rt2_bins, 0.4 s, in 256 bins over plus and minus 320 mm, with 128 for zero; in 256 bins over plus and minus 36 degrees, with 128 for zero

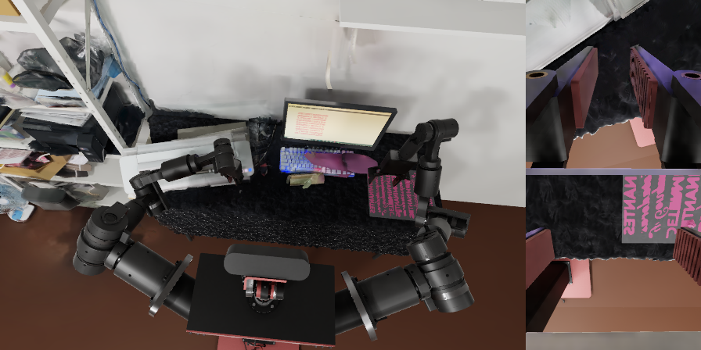R 446 -431 213, 2 1 -100, 0 -100 -1, 86. L 452 167 103, 12 -3 -99, -31 -95 -1, 25. Camera -160 6 1352, 46 3 -89, 9 -100 2

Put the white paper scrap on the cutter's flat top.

0 128 128 128 128 128 128 0 127 124 120 130 133 106 178
